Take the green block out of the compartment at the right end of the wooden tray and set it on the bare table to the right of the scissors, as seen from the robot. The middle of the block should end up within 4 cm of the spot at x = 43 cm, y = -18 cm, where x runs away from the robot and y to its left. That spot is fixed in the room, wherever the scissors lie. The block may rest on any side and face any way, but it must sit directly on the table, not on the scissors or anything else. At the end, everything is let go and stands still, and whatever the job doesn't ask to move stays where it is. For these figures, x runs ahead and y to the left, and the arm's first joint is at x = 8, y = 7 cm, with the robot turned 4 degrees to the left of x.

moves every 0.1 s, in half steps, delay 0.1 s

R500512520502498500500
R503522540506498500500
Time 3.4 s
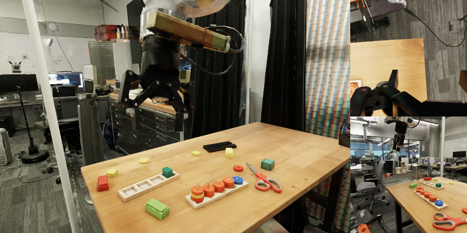C512 R492528339496594468414480453081e600450302

R503536566508496499500
R505546585512494499500
R503548587510494501500
R503548589512494501500
R503548591512494501500
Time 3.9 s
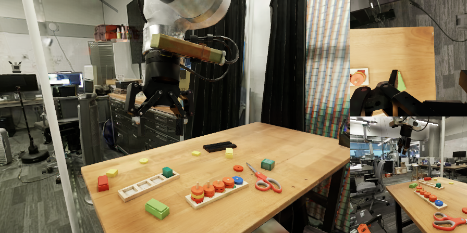C512 R493534350497596472415483451081e596450305

R505548593512494499500
R502536570510494501500
R502536572510494501500
R500536578512492501500
R501540588514492499500
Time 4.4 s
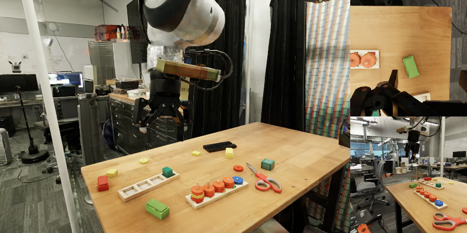C512 R494543363498597478416486448081e592450310

R500532572510494499500
R500532576510494499500
R497534582510494501500
R499538594512492501500
R498530576510494501500
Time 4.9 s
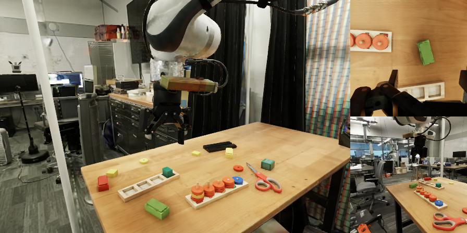C512 R495550376499599484417490445081e587451315

R498532578510494499500
R495534582512492499500
R497538592512492499500
R496530578510494501500
R498532580510494501500
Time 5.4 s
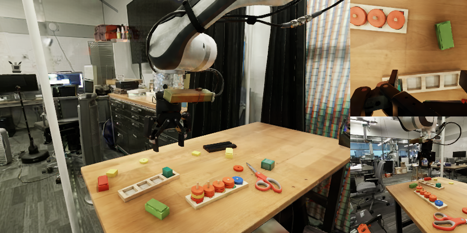C512 R495558389500600490419494442081e583452321

R498532580510494501500
R498530578510492499500
R498528572510494499500
R495520560508494499500
R496516552506494500500
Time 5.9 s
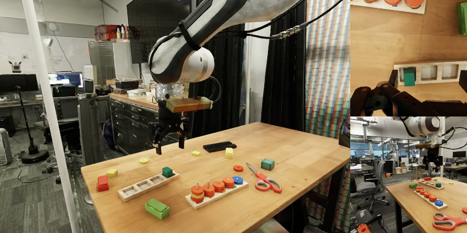C512 R496564400500600495420497440081e578454327

R496510546506494500500
R497508542506496500500
R497506540506496500500
R497506536506496500500
R497506536506496500500
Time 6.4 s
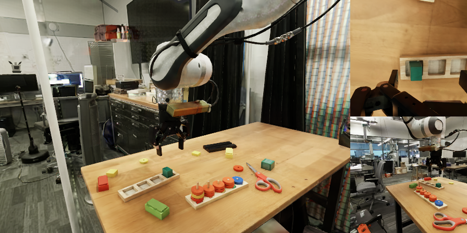C512 R496567405500600497421498439081e576456330

R499506536506496500500
R499504534506496500500
R500502528
R498498522
R499496518
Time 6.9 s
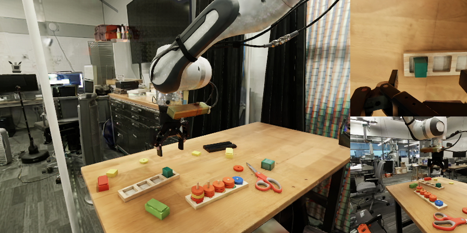C512 R496569408500600499421499439081e575457331

R499494518
R499494518
R499496514
R499498510
R500500506
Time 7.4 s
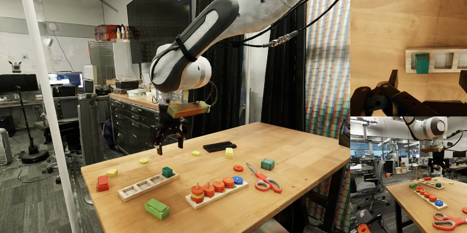C512 R495568410500600500422500438081e575457332

hold
hold
hold
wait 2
R490528505500500500467
R481552513500498500467
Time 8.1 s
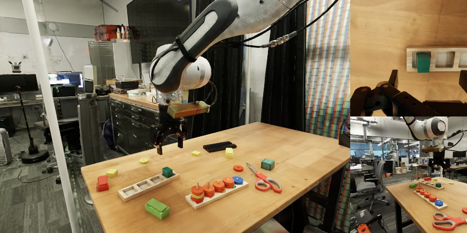C512 R495568411500600500422500438079e574457333

R481552513498498500469
R483560511498498498478
R485556507498498500487
R488552505500498500495
R492544501
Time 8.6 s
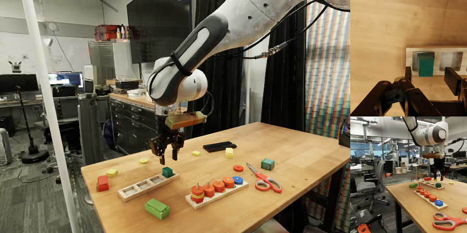C512 R493578413500600500422500437047e571460337

R494536500
R494528498
R496522498
R496518496
R496518496
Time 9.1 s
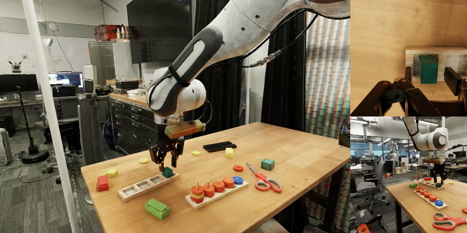C512 R493585413500600500423500437047e568463340

R498518496
R498520494
R498514494
R498508494
R500504494
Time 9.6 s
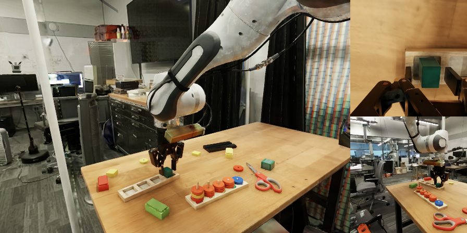C512 R492588414500600500423500437047e567464341

R500500494
R500500494
R500500494
R500500494
R500500494
R500500494
R500500494
R502500496
R502500496
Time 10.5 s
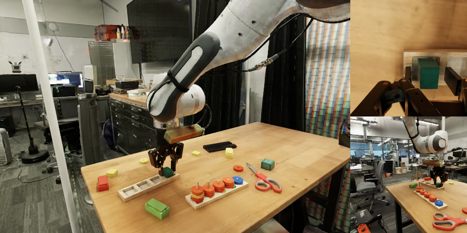C512 R492588413500600500423500436047e567464341

hold
hold
R502496500
R502496500
R502496500
R502496500
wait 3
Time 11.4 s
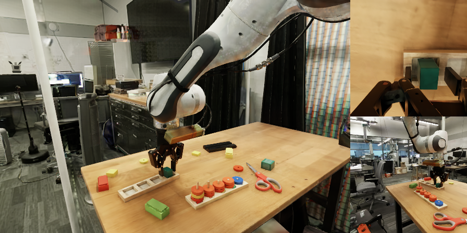C512 R492588413500600500423500436047e567464341

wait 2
R502500500500500500460
R500500500500500500460
R500500500500500500460
R500500500500500500465
R500500500500500500474
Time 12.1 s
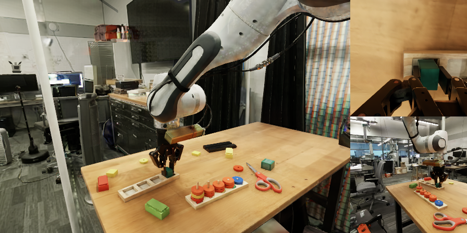C512 R492588413500600500423500436025e567463340

R500500500500500500476
R500500500500500500476
R500500500500500500476
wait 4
R502482498
R504462496
R520436496
R537414493
R563416493
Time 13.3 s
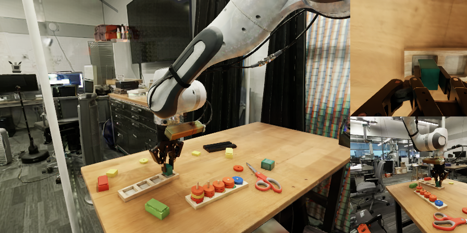C512 R493583413499600501423500436024e569462339

R581428490
R595442490
R573464488496496498490
R575476486496494500490
R577482486496494500490
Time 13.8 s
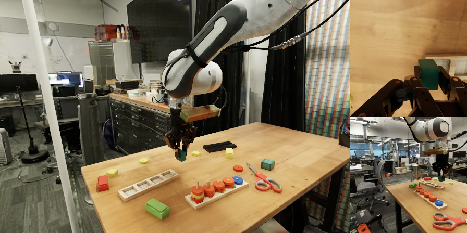C512 R506571414500600502422501438024e578456331

R589482487496494500490
R571484490496494502490
R575486490496494502490
R577488488496494502490
R587490489496496502490
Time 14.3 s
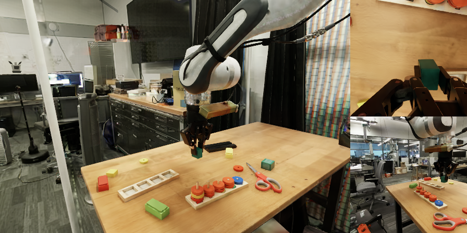C512 R520569413501600501422502437024e585453326

R569490489
R571492490
R575494490498494504490
R585496493498494502490
R567496495498494504490
